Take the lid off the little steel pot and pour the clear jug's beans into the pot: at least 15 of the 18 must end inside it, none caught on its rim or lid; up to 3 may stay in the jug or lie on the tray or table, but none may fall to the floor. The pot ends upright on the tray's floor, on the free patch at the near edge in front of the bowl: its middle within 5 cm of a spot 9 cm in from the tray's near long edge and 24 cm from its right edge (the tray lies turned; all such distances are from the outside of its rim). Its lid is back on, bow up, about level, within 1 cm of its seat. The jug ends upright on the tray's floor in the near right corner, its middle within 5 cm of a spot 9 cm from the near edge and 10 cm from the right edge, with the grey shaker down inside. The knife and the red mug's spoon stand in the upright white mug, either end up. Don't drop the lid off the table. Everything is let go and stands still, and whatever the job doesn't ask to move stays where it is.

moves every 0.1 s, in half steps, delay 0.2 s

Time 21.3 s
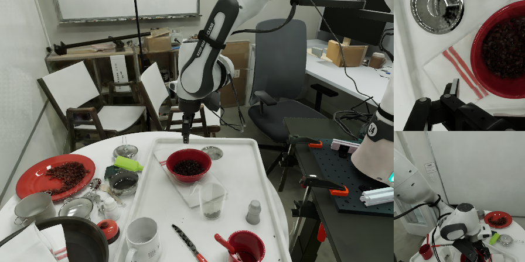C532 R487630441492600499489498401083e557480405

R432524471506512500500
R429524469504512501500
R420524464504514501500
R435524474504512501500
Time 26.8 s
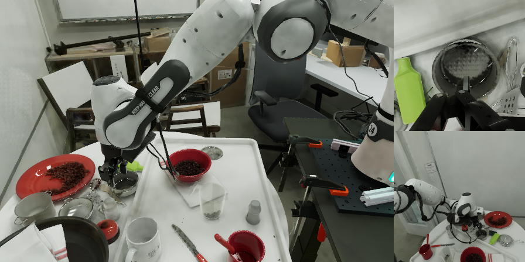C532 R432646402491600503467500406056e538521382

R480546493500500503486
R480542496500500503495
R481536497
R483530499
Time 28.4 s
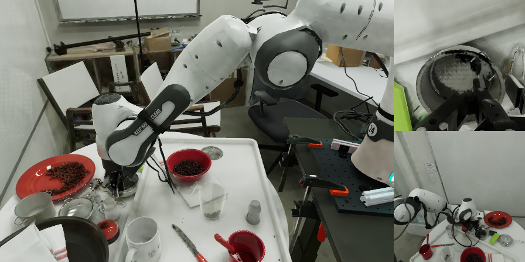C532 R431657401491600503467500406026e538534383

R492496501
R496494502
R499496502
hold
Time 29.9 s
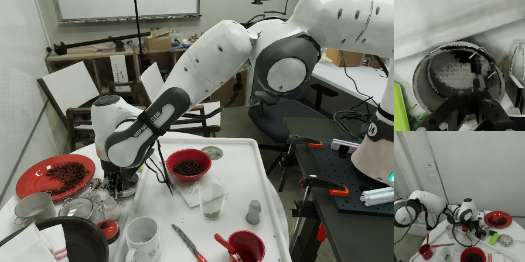C532 R429658401490599503467500406026e538536383

R498496499
R498496499502500501474
R498496499502500501474
R498496499502500501477
R501498498500500500487
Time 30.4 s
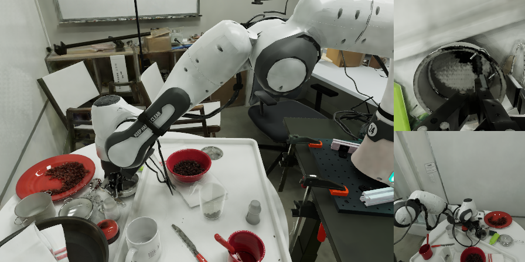C532 R429658401490599503467500406018e538536383

R504502498500500500492
R505506497498500499492
R505506497498500499492
R505506497
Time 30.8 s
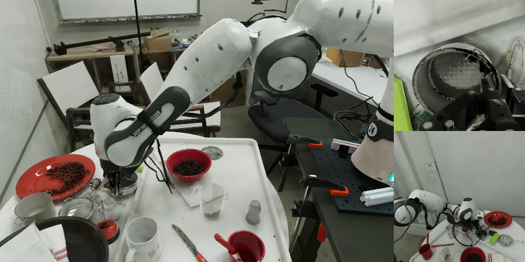C532 R429657401490599504467500405008e538535383

R505506497
R505506497
R504506498
R503480497
R501454498
R497418497
R491386498
R496364499500500500493
R508354499500502500493
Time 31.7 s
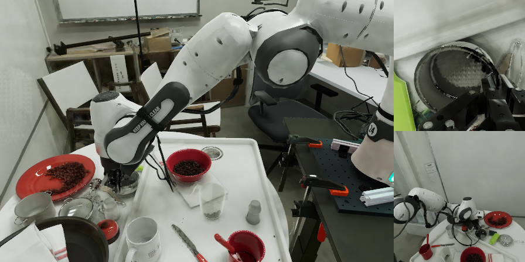C532 R430653401491600504467501406007e538531383

R546368505501506498493
R576384509503510497493
R599416513504512498493
R608442515504514498493
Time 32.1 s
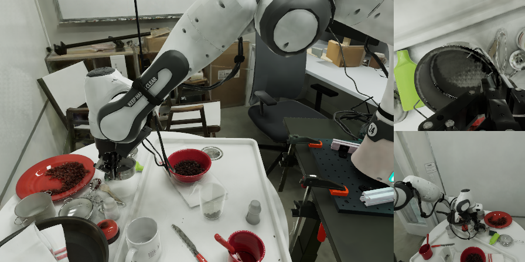C532 R430637400490599503465500406007e539515381

R610458515506516500493
R582466512504514501493
R575468511503514503493
R572466511502514504493
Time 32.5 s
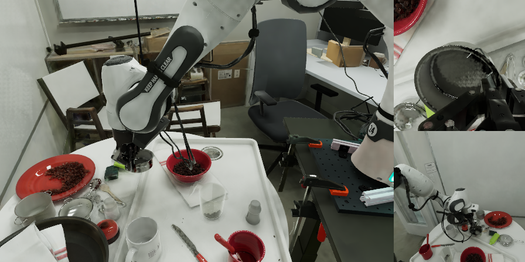C532 R446632402494600506460503408007e543499379

R576466515503516505493
R558466512503514505493
R558466512503514505493
R559466511502514507493
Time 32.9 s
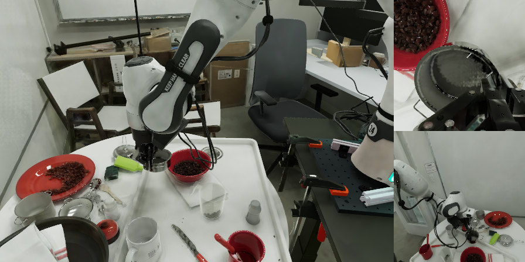C532 R460632403496600507455505411007e546490377

R566466512502516507493
R549466513502514507493
R551466514502514507493
R552466513502516507493
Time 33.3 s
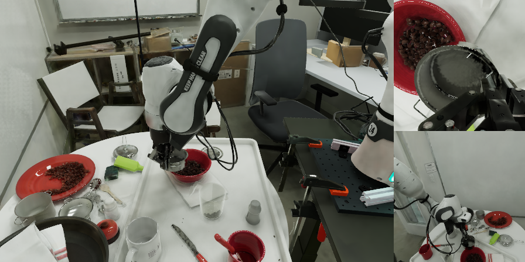C532 R473632404497600509449506414007e550484376

R559466514502516507493
R542468512502514507493
R544466513502514507493
R546468513502516507493
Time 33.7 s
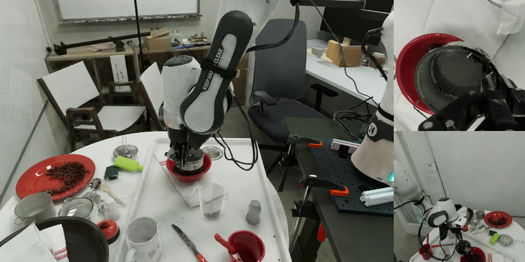C532 R486632405498599510444507417007e553479375

R555468515502516507493
R537470513504514508493
R538468514504514508493
R541470514504516508493
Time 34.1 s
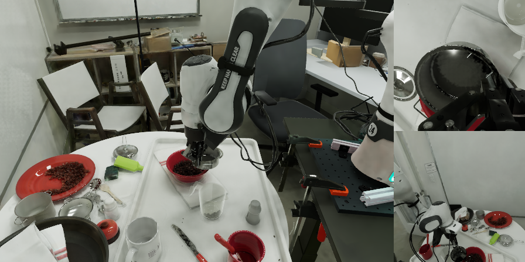C532 R499631407500599511439509421007e557474375

R548470515504516508493
R532470514502514507493
R532480514502514507493
R532488514504514508493
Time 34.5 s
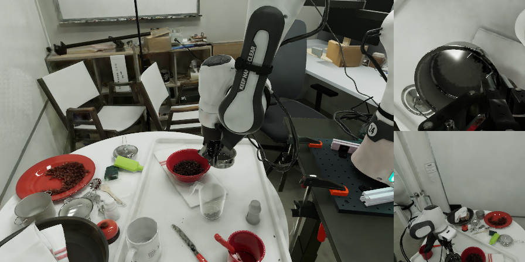C532 R509631408501599512435510425007e559471375

R538496517504516508493
R534518516504514508493
R524536512502514510493
R498534514501510508493
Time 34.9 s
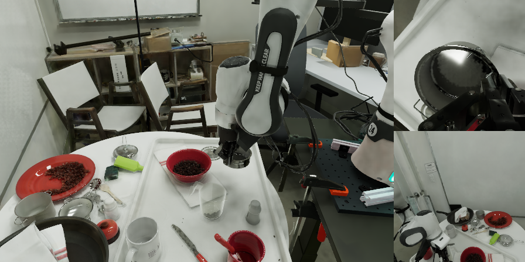C532 R523632409503599514431512429007e561470376

R480554517501510508493
R466568518502508510493
R459566518502506510493
R453568518502506507493
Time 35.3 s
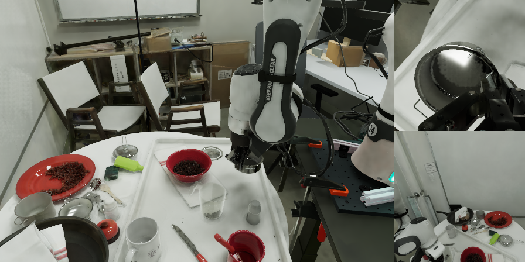C532 R532637408504599513428512431007e558472379

R446566517502504507493
R442560516502504507493
R440550515502504510493
R442544516502504510493
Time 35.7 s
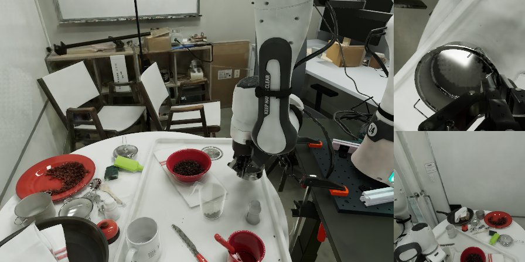C532 R534645409504599514428512432007e553479382

R443540517502504510493
R443536517501504508493
R445530516501504508493
R445528516501504508493
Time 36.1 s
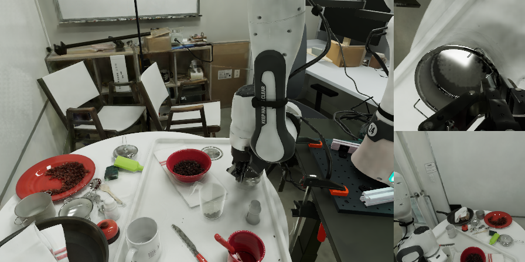C532 R533650409503599514428512432007e549484383

R446528517501504508493
R447530516501504508493
R447528516501504508493
R447524516502504507493
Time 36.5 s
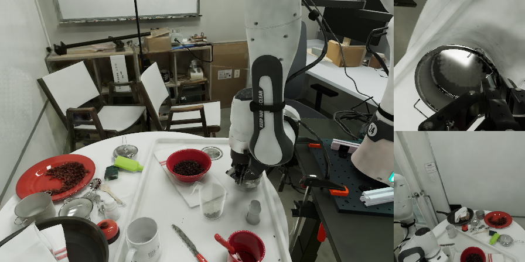C532 R533653409504599514428512432007e548487384

R447518516502504507493
R447514516501504508493
R447512516501504508493
R447512516501504508493
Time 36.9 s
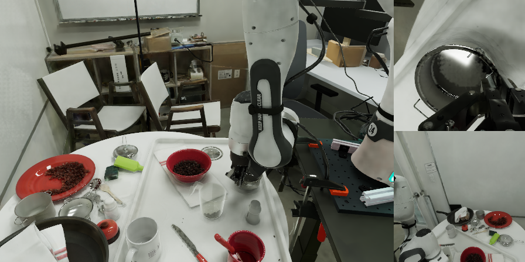C532 R533654409504599514427512432007e547488385

R453512515502502507493
R464510511500502506493
R478506505
R490502502
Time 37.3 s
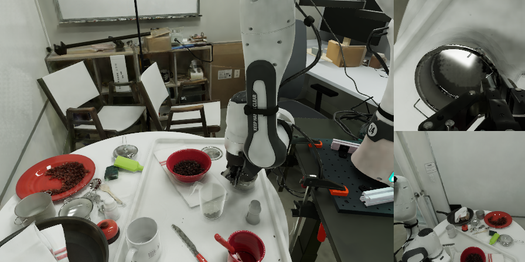C532 R528655410501599514426510433007e547490385

hold
hold
hold
hold
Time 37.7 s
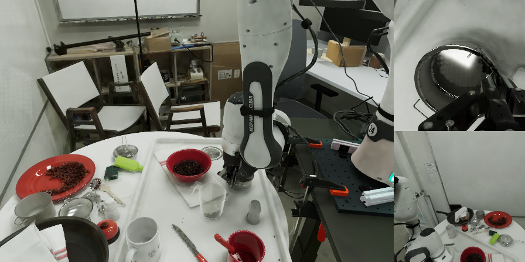C532 R526656411500599514426510434007e546491386

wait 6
R503498500500500500520
R503498500500500500520
R503498500501500498519
R503498503501500498509
R503498503
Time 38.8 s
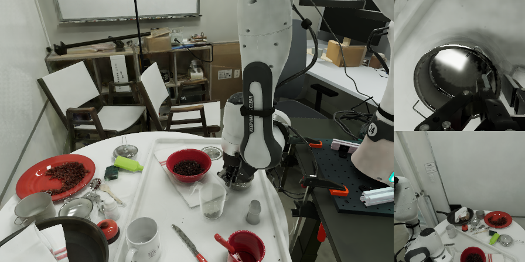C532 R526656410500599514426509434022e546491386

hold
hold
hold
hold
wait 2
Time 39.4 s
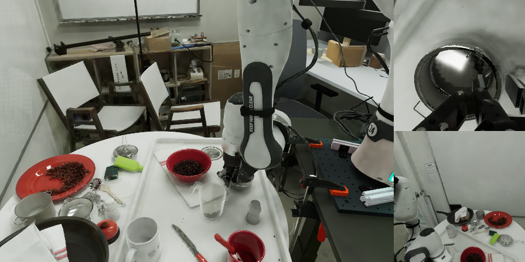C532 R526656410500599514426510434027e546491386

R502476501
R502454501
R500418497
R498388493
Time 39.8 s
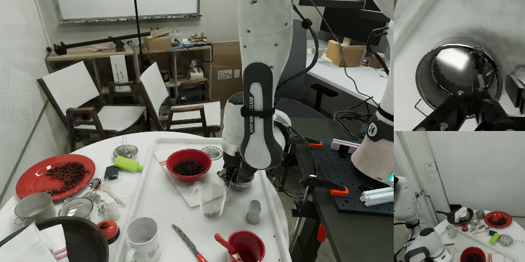C532 R526655411500599515426510434027e547490384

R482370484490496494540
R469364474481494489540
R449382467473490482540
R435404466468488478540
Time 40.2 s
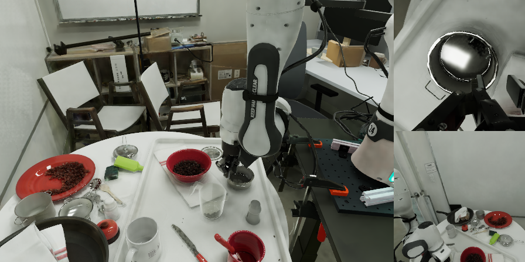C532 R524644411502599514426511434035e552480381

R443436478476488482535
R433460483474486481526
R428480483473484477516
R441492492479486482508
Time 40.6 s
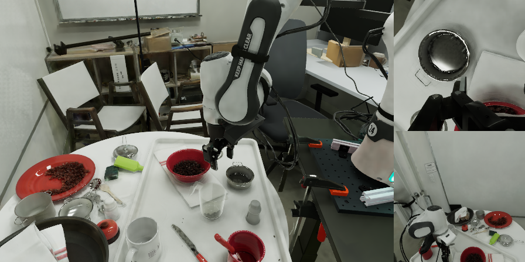C532 R516630405511599500429508430071e562469380

R426496495477486481500
R421502491474486475500
R433508496480488480500
R428512499480488480500
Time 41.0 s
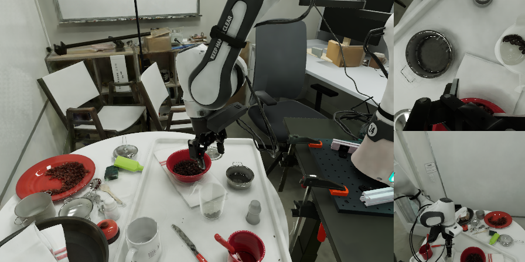C532 R508626400522597488434506425083e561470382

R433514501480486480500
R441514502483488483500
R442522506483490486500
R451526511488490487500
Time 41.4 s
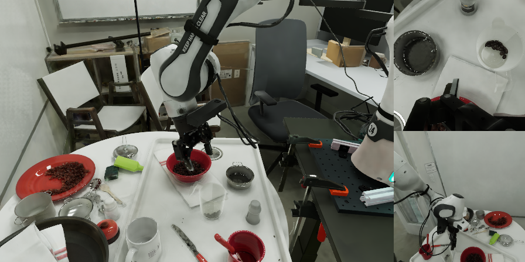C532 R500624396532592478438503422083e555476384

R458530512489492488500
R466528513492492491500
R473530516494494495500
R480530517495496496500
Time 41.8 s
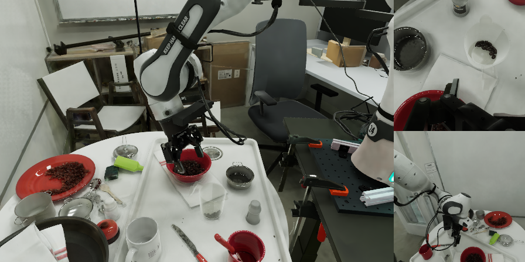C532 R494625394538589473440501420083e551483386

R486530520497496497500
R489530519
R489528517
R490522518
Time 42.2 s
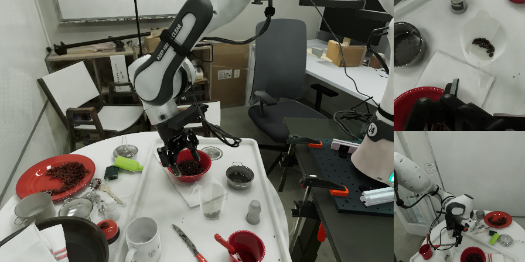C532 R492628394540587472442500419083e548487387

R490516518
R492512519
R493510518
R494510519
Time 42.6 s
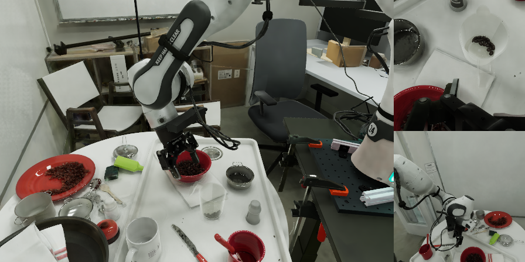C532 R491630394540587472442500419083e547489388

R496510517
R496508517
R497506513
R498504506
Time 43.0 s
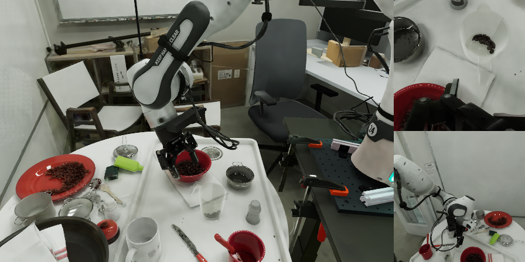C532 R491631395540587472442500419083e547490389

hold
hold
R501498496
hold
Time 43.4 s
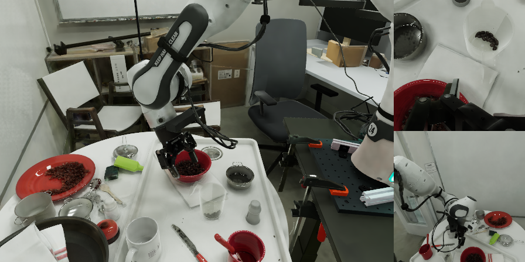C532 R490632396540587471442500418083e546491390

hold
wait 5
R510516495501498498462
R516532487501494498463
R516534487501494498466
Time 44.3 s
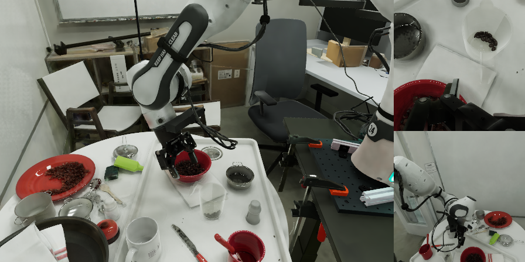C532 R490632396541587472443500418082e546492390

R517542486500494500476
R515544489502494501486
R511542491500494503500
R509538492499496504500
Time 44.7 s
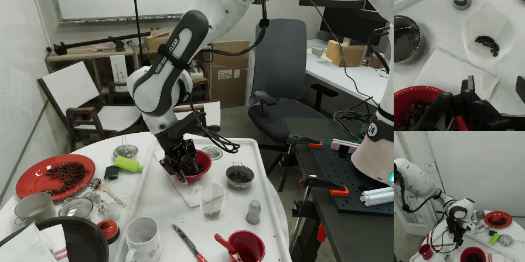C532 R493635394543586473445501417048e545493389

R508534494
R505532494
R504526495
R502524494
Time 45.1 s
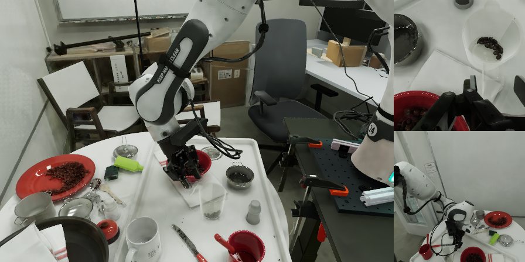C532 R495640393544586473446502416046e544495388

R504524493
R505526491
R504522493
R500518494
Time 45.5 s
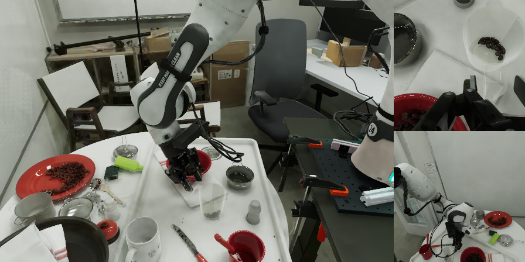C532 R496642392544586474446502416046e544496388

R498514496
R497512497
R495510496
R495510496
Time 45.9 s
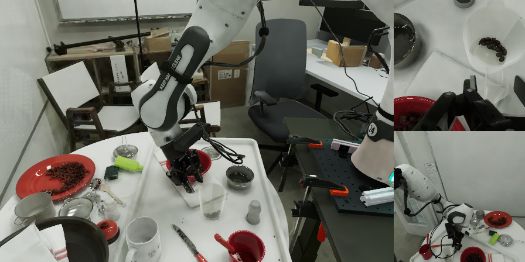C532 R496643392545586474447502416046e544497388

R498510496
R498506496
R500504497
hold
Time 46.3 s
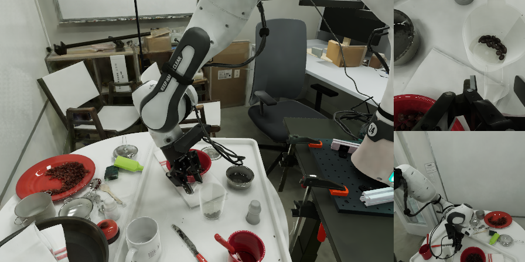C532 R496644392543586474447501415046e544497388

hold
hold
hold
hold
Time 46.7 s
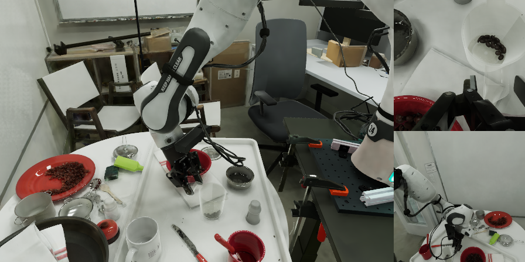C532 R496644391542587473447500415046e544497388

hold
hold
R498498499501498498460
R500498500501498498460
R500498500501498498460
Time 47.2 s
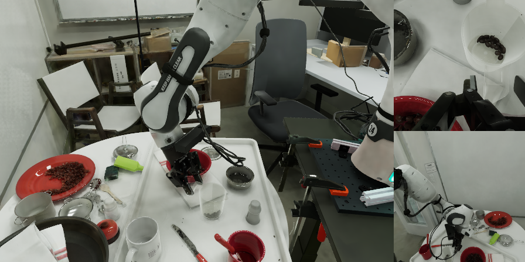C532 R496644391542586473446500416045e544497389

R499498502501498498467
R499498502501498498473
R499498502501498498473
R499498502501498498474
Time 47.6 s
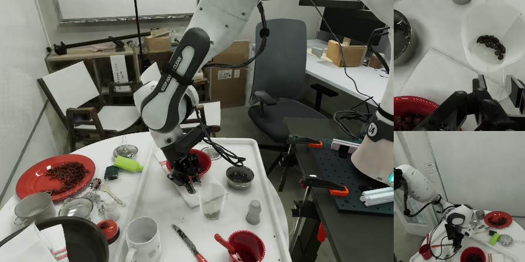C532 R496644391542586473446500416027e544497388

hold
hold
R503500503
R505500504
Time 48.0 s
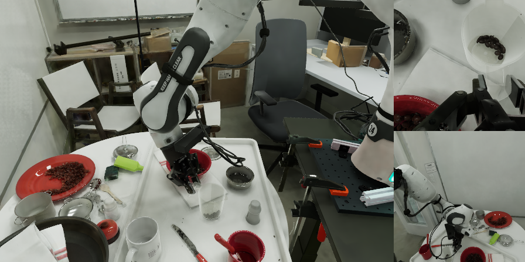C532 R496644391542587473447500415027e544497388

R503482505
R502462504
R500438503
R502418501
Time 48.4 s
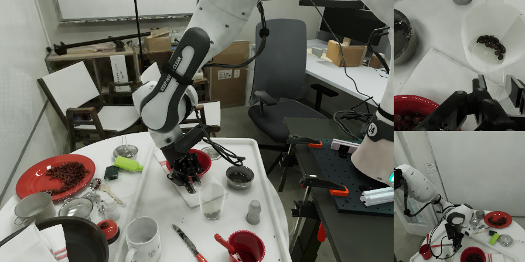C532 R496644391543586474447500415027e544496388

R504410498
R510412498
R515426497
R521442497
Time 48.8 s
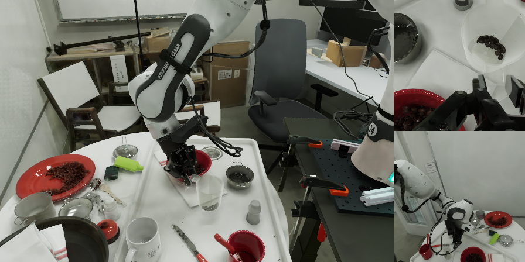C532 R494636392543586473448500414027e546492388

R521462497
R521476497
R518484497
R518488497
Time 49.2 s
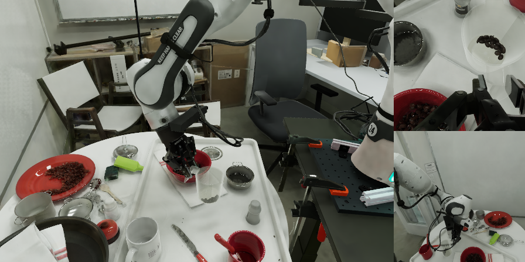C532 R494629392543586473449499414027e548487388

R515488497
R511488499
R506488500
R502494501
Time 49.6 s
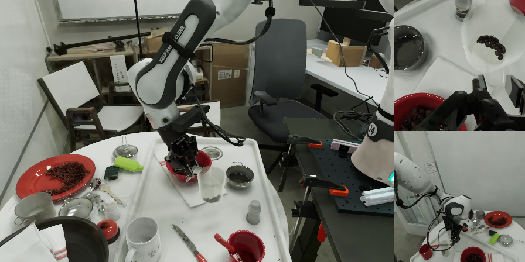C532 R495628391544586473448500415027e549486387

hold
R497504500
R497506500
R497506500
